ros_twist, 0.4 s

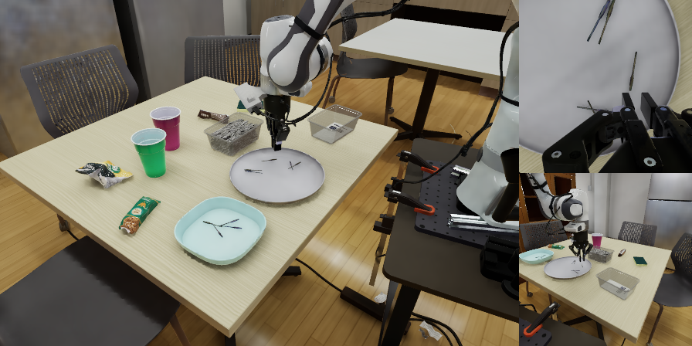R 544 -33 59, -1 -1 -100, 69 -73 0, 16. Camera 215 790 583, 35 -74 -58, -91 -42 -1

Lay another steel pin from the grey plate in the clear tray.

twist: {linear: {x: 0.003, y: 0.006, z: -0.036}, angular: {x: 0.00, y: -0.01, z: -0.14}}
gripper: {position: 0.015}
